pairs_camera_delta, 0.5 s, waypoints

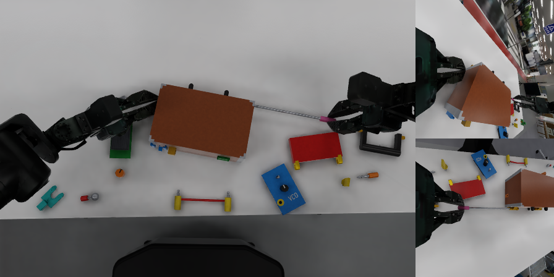R 291 -44 834, -40 9 91, 19 -96 18, 11. L -124 -90 849, 66 -35 67, 42 91 6, 0. Camera 843, 2 -17 -98

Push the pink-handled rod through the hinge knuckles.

R: position x=-16 y=-2 z=+0 rotation rx=+0.0 ry=-0.1 rz=-0.2 grip=-11 | L: position x=+0 y=+0 z=+0 rotation rx=+0.0 ry=+0.1 rz=+0.0
